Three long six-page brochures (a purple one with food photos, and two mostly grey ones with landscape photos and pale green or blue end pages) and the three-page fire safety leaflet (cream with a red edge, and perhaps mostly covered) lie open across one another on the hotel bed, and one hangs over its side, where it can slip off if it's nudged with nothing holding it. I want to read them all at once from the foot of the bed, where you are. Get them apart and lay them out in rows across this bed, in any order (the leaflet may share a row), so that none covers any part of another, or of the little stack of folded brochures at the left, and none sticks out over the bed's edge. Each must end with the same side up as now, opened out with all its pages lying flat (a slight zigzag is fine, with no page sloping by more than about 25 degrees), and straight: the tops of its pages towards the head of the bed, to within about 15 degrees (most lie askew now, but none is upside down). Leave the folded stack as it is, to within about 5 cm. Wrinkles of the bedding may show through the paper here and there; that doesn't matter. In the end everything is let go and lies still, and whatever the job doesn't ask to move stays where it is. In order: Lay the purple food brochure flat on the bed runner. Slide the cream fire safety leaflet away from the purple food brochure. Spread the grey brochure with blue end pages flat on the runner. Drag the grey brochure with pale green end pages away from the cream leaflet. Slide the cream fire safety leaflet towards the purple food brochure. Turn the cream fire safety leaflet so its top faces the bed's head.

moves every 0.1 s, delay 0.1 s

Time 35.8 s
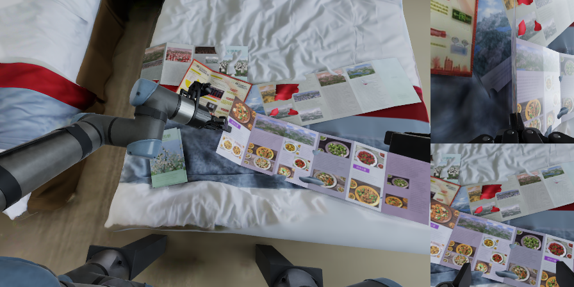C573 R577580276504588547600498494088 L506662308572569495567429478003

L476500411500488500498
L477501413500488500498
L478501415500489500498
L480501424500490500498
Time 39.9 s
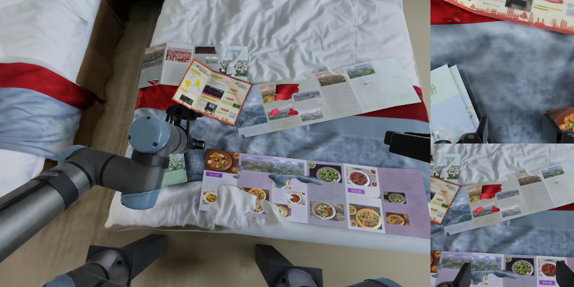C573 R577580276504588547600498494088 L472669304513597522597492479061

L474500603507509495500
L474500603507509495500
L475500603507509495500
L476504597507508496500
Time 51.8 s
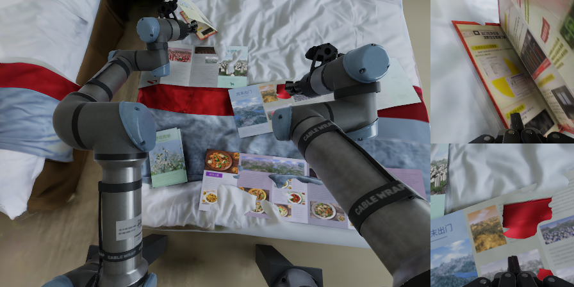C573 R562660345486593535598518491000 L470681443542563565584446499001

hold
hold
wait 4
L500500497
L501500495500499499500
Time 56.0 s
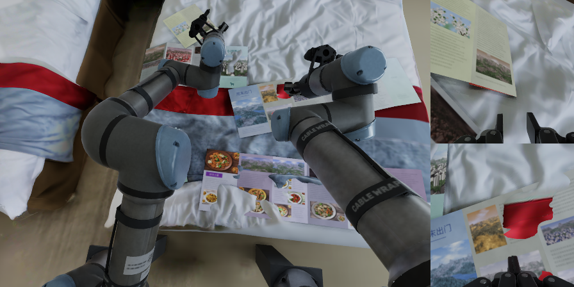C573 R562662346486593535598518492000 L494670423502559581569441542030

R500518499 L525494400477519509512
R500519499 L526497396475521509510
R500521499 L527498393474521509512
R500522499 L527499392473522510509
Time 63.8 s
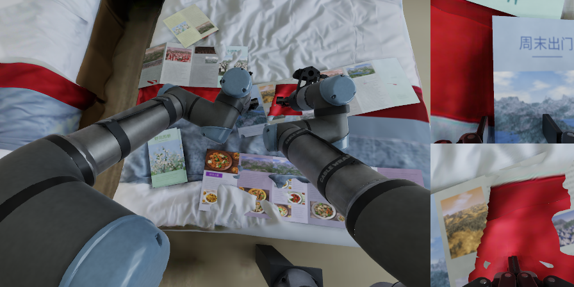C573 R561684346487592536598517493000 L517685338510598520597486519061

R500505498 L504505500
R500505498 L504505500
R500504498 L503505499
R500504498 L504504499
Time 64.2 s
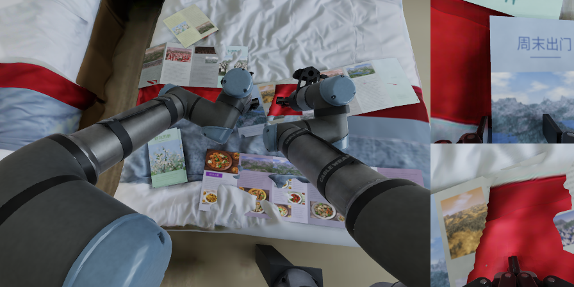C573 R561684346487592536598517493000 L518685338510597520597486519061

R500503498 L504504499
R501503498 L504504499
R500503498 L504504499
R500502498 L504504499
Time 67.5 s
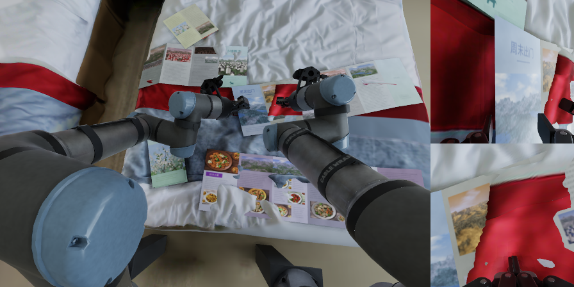C573 R561684346487593535598517492000 L521678339563571530571431513051

L512485501500500498487
L510477501500500499478
L508472501500500500480
L509471501500500500472
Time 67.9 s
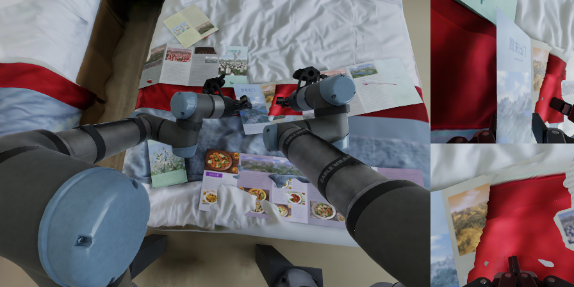C573 R561684346487593535598517492000 L524675339565570530569429513039

L510472502500500500476
L510477502500500500471
L510481502500500500475
L509487502500500500483
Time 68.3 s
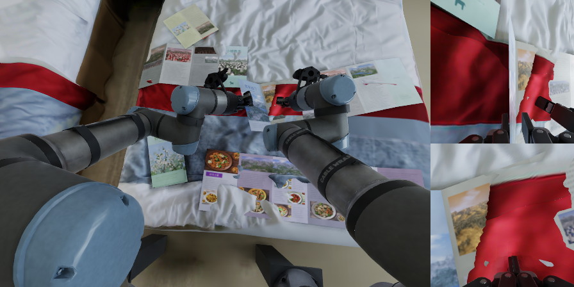C573 R561684346487593535598517492000 L527669339565570530569429513015

L507491502500500500488
L505495501500500500495
L503496501
L502498501
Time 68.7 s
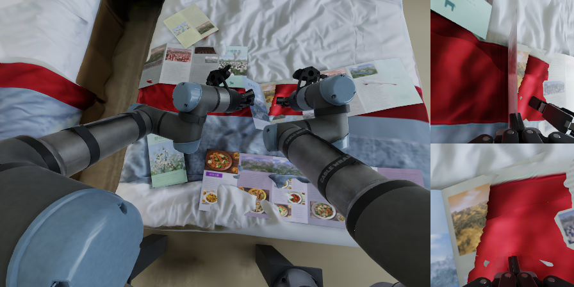C573 R561684346487593535598517492000 L528667339565570530569429513003

L501498500
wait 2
R500500500
hold
R500495500
R500489500
R498478503500500500514 L497498499500501500498
R496468507 L494497499500502500498
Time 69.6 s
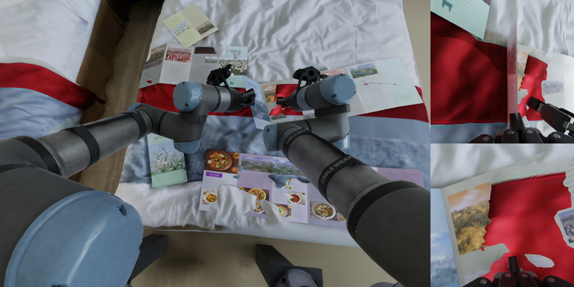C573 R562683345487593535598517492000 L529666339565570530569429513003

R489458518501500500513 L484496496500505500498
R483452526501500499513 L475495493499507500498
R474453540502500499517 L462494489499511500498
R466457550502500499516 L452493486499514500498
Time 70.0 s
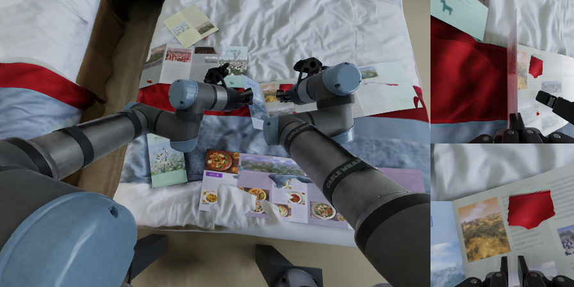C573 R559675349487593535598517492014 L526664339566569528570429510003

R461463558502500499532 L444494484499516500498
R457468563502500499533 L440496482500518500498
R460476559502499499530 L443498483500517500498
R463480554502499499527 L448500484500515500498
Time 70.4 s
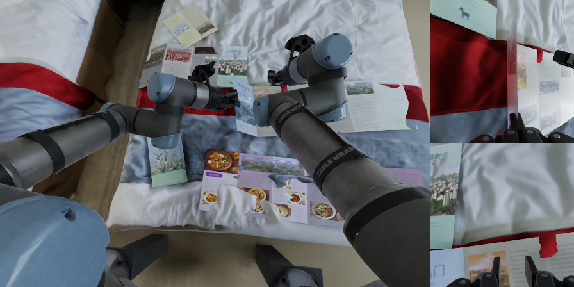C573 R550665362488592537598516493037 L514662336569570519571429502003

R471485542502499499517 L459501487500512500498
R477489533501500499514 L468501489499509500498
R485493521501500499505 L477507493499506501514
R491497513 L482513495499504502510
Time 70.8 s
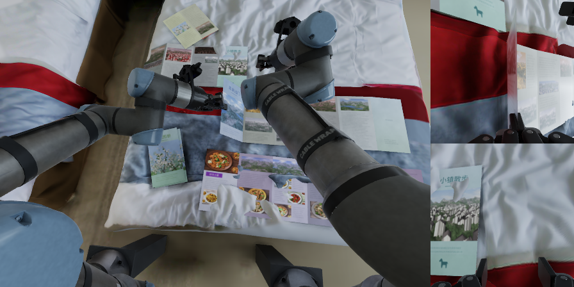C573 R543661372488592538599515494058 L503662333571569512570429494003

R495499507 L479522498500502510527
R498500504 L474530500501501517527
R499500503 L469536501502500526536
L466538502503500533532
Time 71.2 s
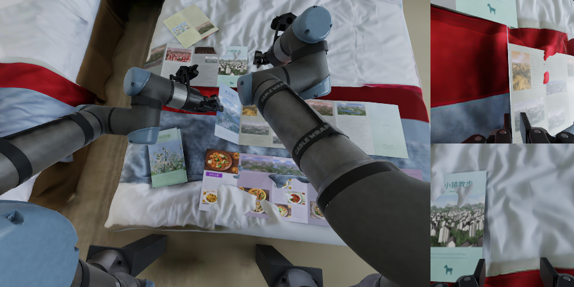C573 R541660375488592538599515494060 L498666332566574510575434492018

L467536503504500538536
L468534503504500542527
L473530503504500542522
L477526503504500541515
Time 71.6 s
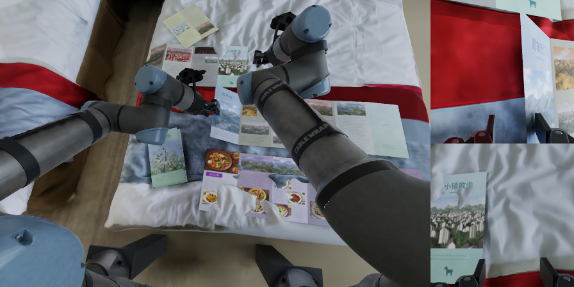C573 R541660375489592538599515494060 L491675333542590513591459490049

L483521501503500533508
L489515501503500526500
L493510500502500517500
L496507500501500510500
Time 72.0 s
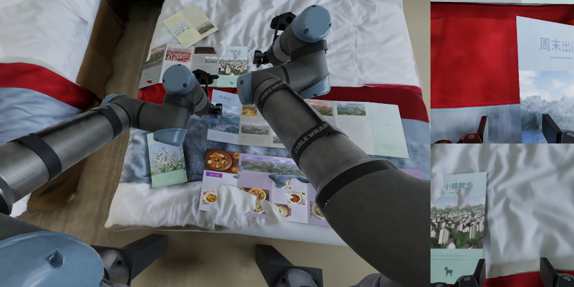C573 R541660375489592538599515494060 L486679333514598516599487489061

L497505499500500506500
L498504499500500503500
L498503499
L499502499
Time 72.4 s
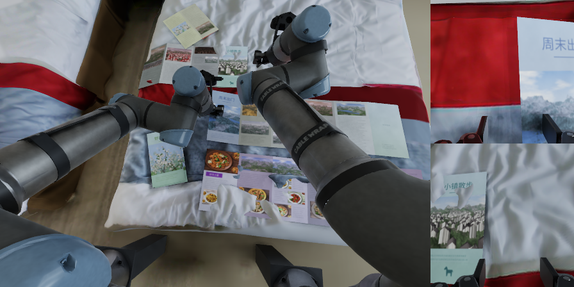C573 R541660375489592538599515494060 L486680333507598517599494489061

hold
hold
hold
hold
R498501501 L499496502
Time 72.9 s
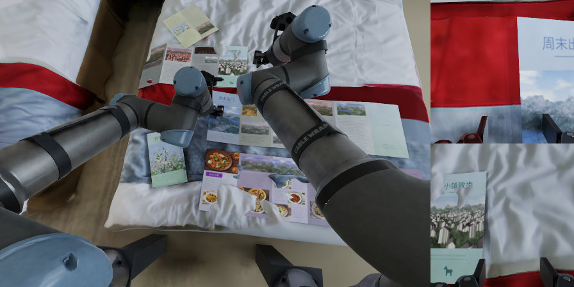C573 R541660375489592538599515494060 L486681333507598517599495489061

R497502502 L499491505
R493504505 L497482513
R488507508 L496474522500500499500
R483510512 L493468538500500497490
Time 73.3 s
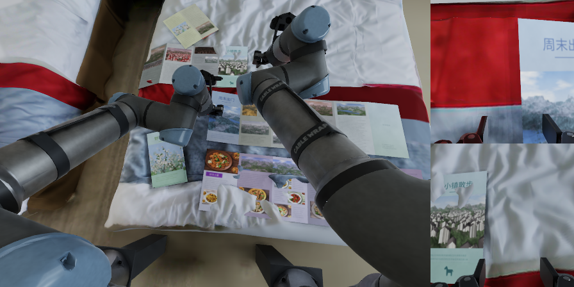C573 R541661375489592538599515494060 L485680334507598516599494489061

R478513515 L490465552500499495490
R474517517 L487470568499499492478
R472520519501500499500 L485476579499499489478
R470523520 L482484589499499487470
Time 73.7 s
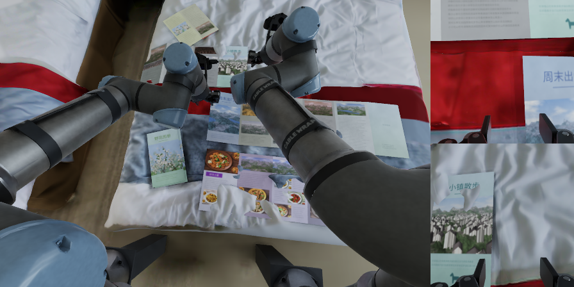C573 R536663378489592538599515494060 L483672346511598516599490490053

R469526521 L481490595499499486474
R470528520 L480495598499499485469
R472529519 L480498599499498485473
R476529516 L481504592499498486473
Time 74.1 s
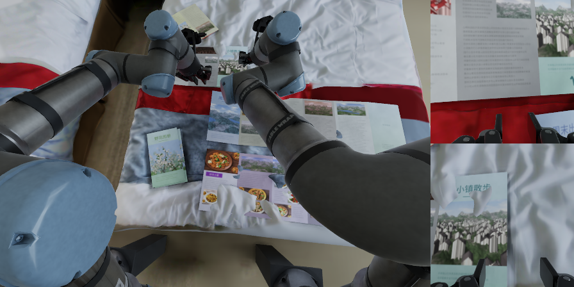C573 R528670383489592539599514494060 L478669371524596515597477491025

R480528514 L482509586499499488479
R485525511 L485517572499499490483
R488523509 L487522561499499493488
R491519507 L490525546499500495493
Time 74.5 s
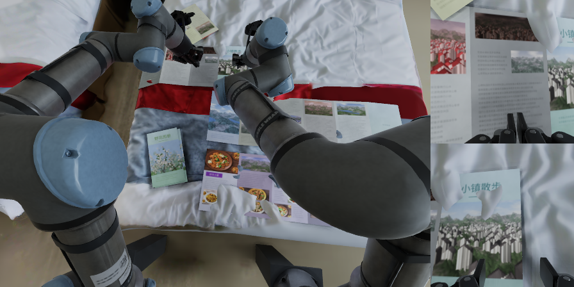C573 R524676386489592539599514494060 L475671388532593514595468492006

R492517505 L493526534
R494513504 L495522523
R495510503 L497518516
R497507503 L498512509
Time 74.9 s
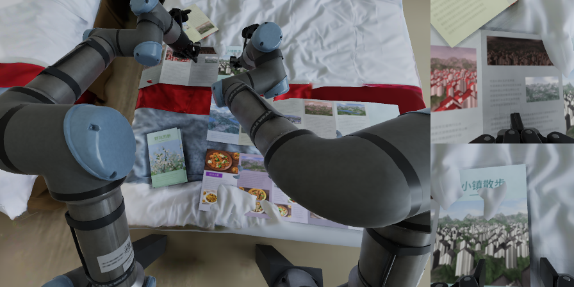C573 R522680387489592539599514494060 L473677398536592514593465492001

R498504502 L499507506
R499502502 L500504503
R499501501 L500501502
hold
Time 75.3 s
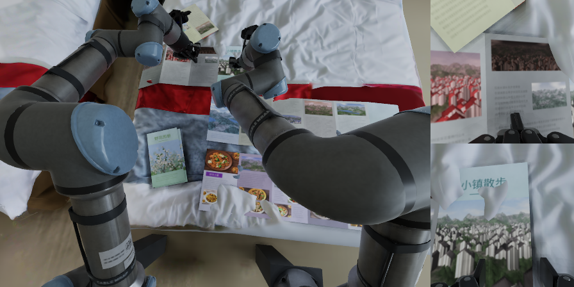C573 R521681388489592539599514494060 L472680399536592513593465492001

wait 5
R501501501501501500500 L500501500
R501501502 L500502500
R501502502502502499500 L500502500
R501503501 L500502500
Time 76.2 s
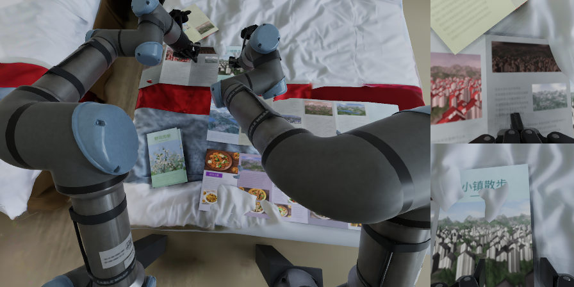C573 R521681388490591540599514493060 L472680400536592514593465492001

R501504500 L500502500
R501504499 L500503500
R501504499 L500503500
R501504499 L500503500
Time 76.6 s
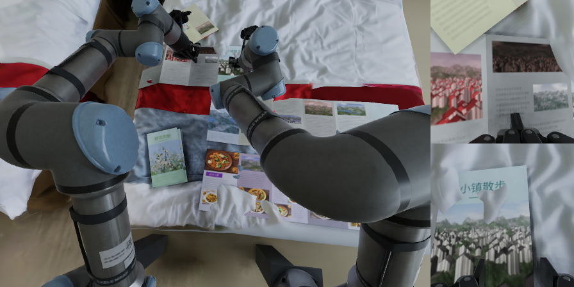C573 R521682389491591541599514492060 L472680400536592514593465492001

R501504499 L500504499
R501504499 L500504499
R500504499 L500504499
R500504499 L500504499
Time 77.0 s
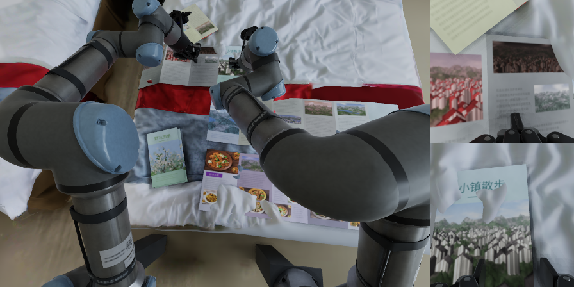C573 R521682389491591541599514492060 L472681400536592514593465492001

R500504499 L500504499
R500505499 L500503499
R501505499 L500503499
R501504499 L500503499
